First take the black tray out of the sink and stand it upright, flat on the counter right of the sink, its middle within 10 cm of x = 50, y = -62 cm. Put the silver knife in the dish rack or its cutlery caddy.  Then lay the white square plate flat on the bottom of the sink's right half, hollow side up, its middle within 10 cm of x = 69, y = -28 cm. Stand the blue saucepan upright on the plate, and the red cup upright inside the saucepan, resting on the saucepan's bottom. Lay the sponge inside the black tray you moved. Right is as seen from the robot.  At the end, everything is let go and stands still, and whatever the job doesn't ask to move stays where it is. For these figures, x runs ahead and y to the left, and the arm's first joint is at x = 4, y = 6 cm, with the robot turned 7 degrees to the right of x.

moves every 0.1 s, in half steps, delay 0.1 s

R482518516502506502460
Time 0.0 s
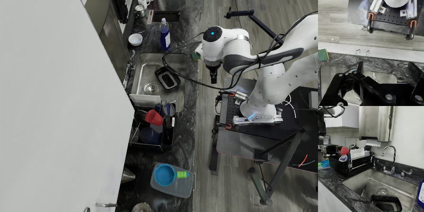C562 R553718407518597517493518402088e659641380

R461536529504512504460
R445552545506518504461
R437562555508522504471
R435564559508524502482
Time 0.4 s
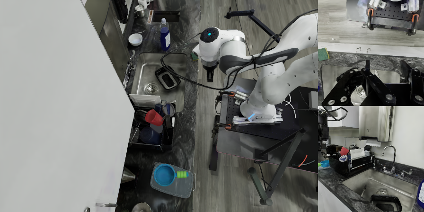C562 R548722410516597517488519402059e655640380

R433564559508524502492
R447546545508518502500
R443542545508518502500
R439540549510520504500
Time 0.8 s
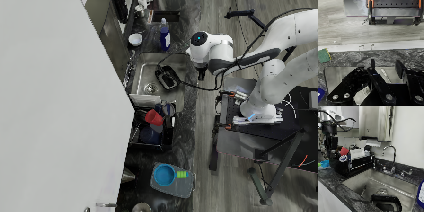C562 R540732417517597517478520405045e643636382

R431544555510522504500
R443536545508518504500
R439540547508518502500
R435542549508520504500
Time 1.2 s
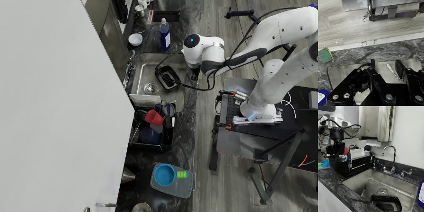C562 R533739423516597518469522408045e633634385

R429548555510522504500
R439538545508518502500
R437542547508518502500
R433544549510518504500
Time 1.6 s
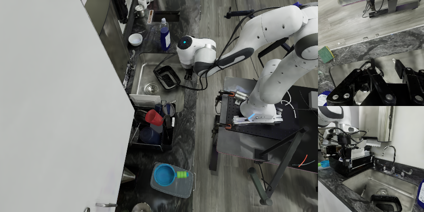C562 R526746429516597519460524412045e622633389

R427550555510520504500
R441542545508516504500
R437544547508518502500
R433546549508520504500
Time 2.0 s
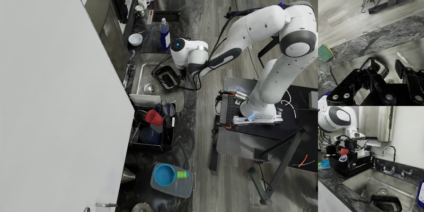C562 R518753435516597521452526416045e611634393

R427550555510522504500
R439542547508518504500
R437546549508518504500
R435548553508518504500
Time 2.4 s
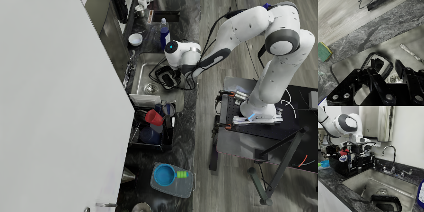C562 R510759441516596522444527422045e601637398

R429552559510520506500
R439542551508518504500
R437546551508518504500
R433548555508520504500
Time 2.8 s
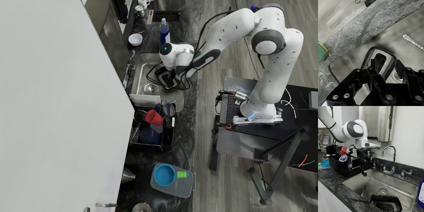C562 R503767447516596523437528428045e591641403

R427552559510522506500
R439544551508516504500
R437548551508516504500
R433550553510518504500
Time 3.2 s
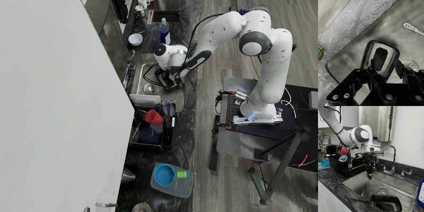C562 R496774453516596524430528435045e582647408

R427554557510520504500
R437544547510516504500
R435552547510516504500
R435556545510516504500
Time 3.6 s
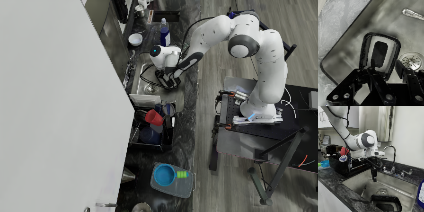C562 R488781459516596524424528442045e574654412

R429564549512518504500
R441552541510514502500
R441560537510512502500
R443568535510510502500
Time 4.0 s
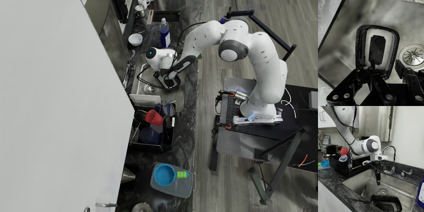C562 R481789464517595525419528449045e566663414

R443572535510510502500
R449562531508508502500
R456560525508506502500
R462552521508504502500
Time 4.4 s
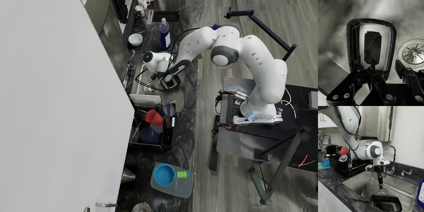C562 R476799467517595526416528453045e560672417

R466544517506502502500
R470538515506502502500
R474530514506502502500
R478524512506502500500
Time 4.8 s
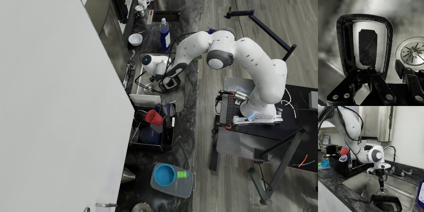C562 R473806469517595526416528454045e556678418

R480520512506502500500
R480518510506502500500
R482518510506502500500
R484518510
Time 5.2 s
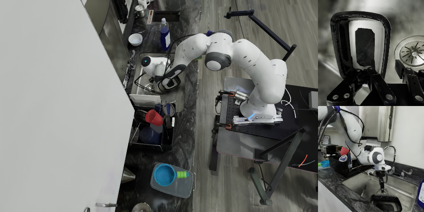C562 R471810469517595526416528454045e555682418

R486514508
R488508508
R490502508
R490498508
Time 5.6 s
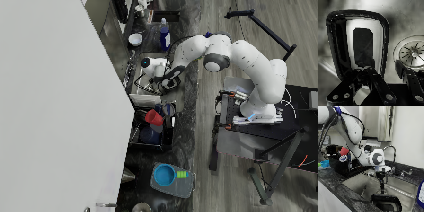C562 R471812469517595526415528454045e554684418

R492496506
R494498504
hold
hold
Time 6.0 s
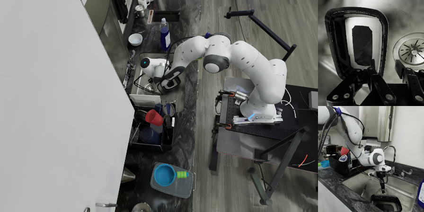C562 R469812470517595528415528455045e553685418

hold
hold
hold
hold
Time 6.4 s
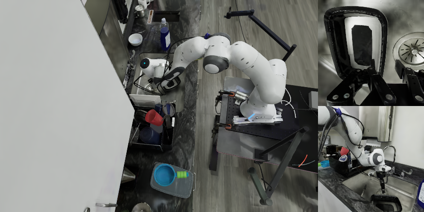C562 R469812470517594529415529456045e553685417

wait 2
R504518504
R506536508
R508546510
R504548512
R498544514
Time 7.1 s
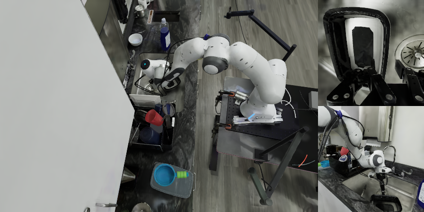C562 R471816471519594528416530456045e552687418

R494536514
R492530512500498506500
R492526512498498506500
R492524510498498506500
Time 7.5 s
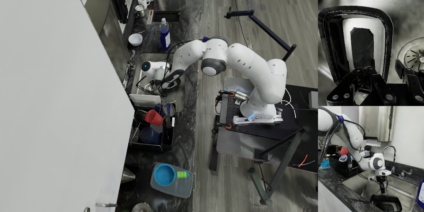C562 R472821472519594529416531456045e551691418

R492522510498498506500
R492522510498498506500
R492516508498496506500
R492512508
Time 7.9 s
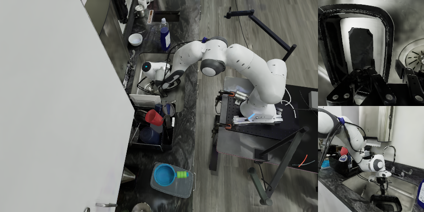C562 R472823473519594528416530456045e551693419

R492508506
R492504506
R492504506500498504460
R492504506500498504460
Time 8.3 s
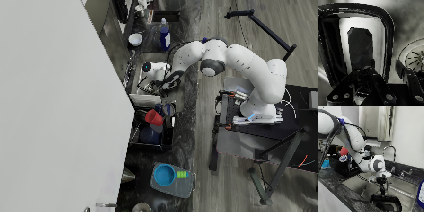C562 R472824473519594528415530456043e551693419

R494504506500498502460
R496504504500498502469
R498502502500498500479
R498502500498498500488
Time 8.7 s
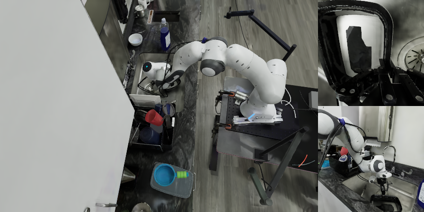C562 R471824473517594529415529456012e551694419

R500502498498498500488
R500502498498498500488
hold
hold
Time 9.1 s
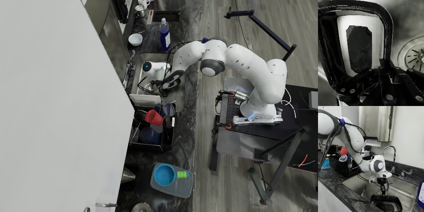C562 R471824474517594529416529455012e551694420

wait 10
R504468498
R506432500
R512386500
R520346500
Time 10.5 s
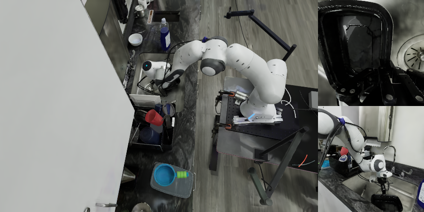C562 R470822474516595528416528454012e552692420

R532322495
R540358487498502494490
R548360481496504494490
R554362479496502492490
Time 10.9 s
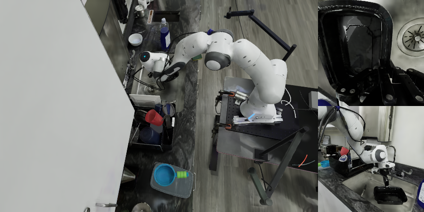C562 R468802477513594530415527454012e556680419

R558350481496502492490
R578344489496496494490
R596344498494490494490
R590388492494492494490
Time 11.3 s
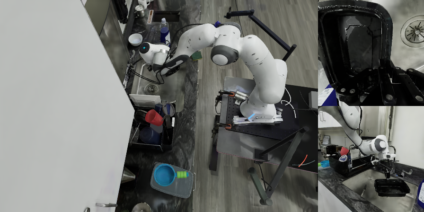C562 R471783479513594532417528452012e562669417

R604422496494488494490
R610452496494484494490
R616464502494480496490
R594472500496484498490
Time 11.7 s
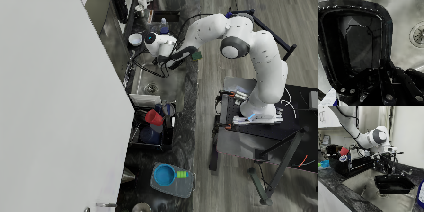C562 R481771482513594531421529445012e571658416

R598476506498482498490
R602480508500478500490
R610484514500474500490
R596484508500480500490
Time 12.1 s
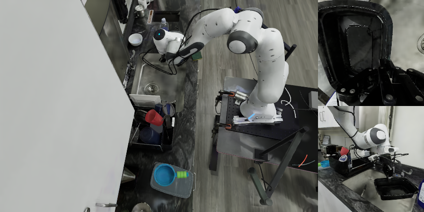C562 R492771486510595531428528437012e578652416

R600482512500480500490
R600482514500478500490
R608484518500476500490
R592484512500482500490
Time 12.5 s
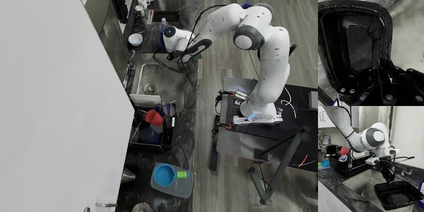C562 R503771491506595532436528429012e585648417

R590484520500480500490
R588484526502478500490
R593486536502474500490
R580486525502482500490
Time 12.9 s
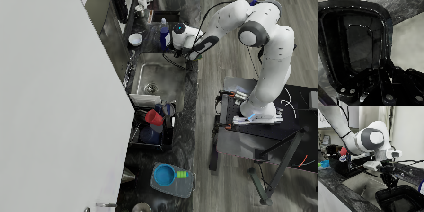C562 R513771497502595532445528422012e591645418

R573488533500482500490
R567488541500478500490
R567490553500476500490
R557490539498484500490
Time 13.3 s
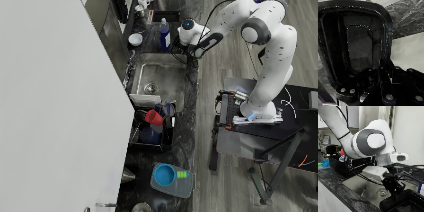C562 R522772505499594533455529416012e594645420

R547494547498486502490
R535498553498484502490
R531502567498482502490
R521502554496486502490
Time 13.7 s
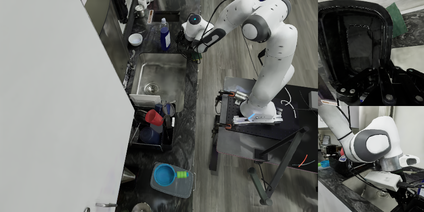C562 R530771515496594533464530412012e597645423

R511504564496488502490
R501504572498488502490
R494504584498486504490
R493504568498490504490
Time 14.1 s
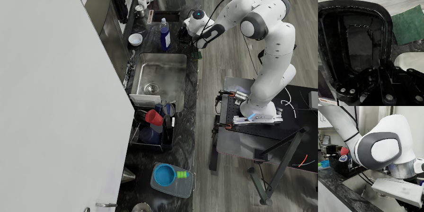C562 R533772525493594533472530409012e597647428

R493506574498490504490
R491506580498490502490
R490506590498488502490
R491504570496492502490
